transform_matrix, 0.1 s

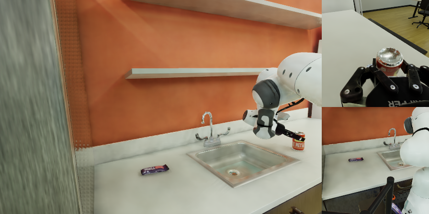R 482 -641 185, -43 -80 -42, -88 47 0, 57. Camera -57 449 541, 92 -36 -14, -37 -93 -5
matrix: -0.199 -0.880 -0.431 0.482 -0.370 0.475 -0.798 -0.641 0.907 0.001 -0.420 0.185; gripper: 0.057

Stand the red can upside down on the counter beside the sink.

matrix: -0.203 -0.882 -0.425 0.485 -0.372 0.471 -0.800 -0.640 0.906 -0.004 -0.424 0.187; gripper: 0.017
